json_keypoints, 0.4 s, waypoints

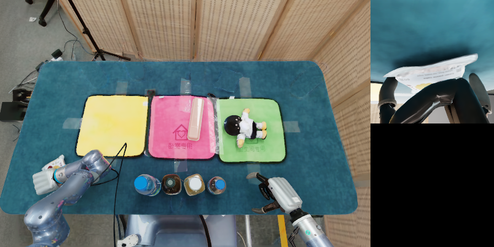R 247 -248 127, -9 90 -42, 99 10 0, 92, tips -36 80 127, -42 157 133, -48 85 91, -60 85 75, -70 83 58. L 324 502 12, 65 26 -71, -34 94 3, 94, tips 37 69 133, 50 156 134, 49 82 87, 57 80 67, 73 82 57. Camera 234 -23 856, 34 1 -94, 1 -100 0
{"right": {"points": [258.3, -356.1, 177.7, 191.5, -253.7, 127.0, 302.7, -242.1, 127.3], "thumb": [-35.8, 80.1, 127.2], "index": [-42.0, 157.0, 133.0], "middle": [-48.0, 85.3, 91.1], "ring": [-60.1, 84.8, 75.5], "little": [-70.2, 82.6, 57.8]}, "left": {"points": [246.4, 471.0, 97.4, 305.2, 555.5, 13.5, 343.8, 448.6, 9.9], "thumb": [37.0, 68.9, 133.2], "index": [50.2, 155.7, 134.4], "middle": [49.1, 82.4, 87.5], "ring": [56.7, 80.4, 66.8], "little": [73.3, 81.9, 56.9]}}

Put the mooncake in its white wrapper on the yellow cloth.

{"right": {"points": [258.2, -356.0, 177.6, 188.3, -253.8, 126.9, 306.0, -241.6, 127.2], "thumb": [-35.6, 80.7, 126.8], "index": [-42.1, 156.4, 133.1]}, "left": {"points": [244.6, 473.1, 95.4, 302.0, 560.7, 12.2, 342.8, 450.1, 7.6], "thumb": [37.0, 69.0, 133.1], "index": [50.2, 155.3, 134.4]}}
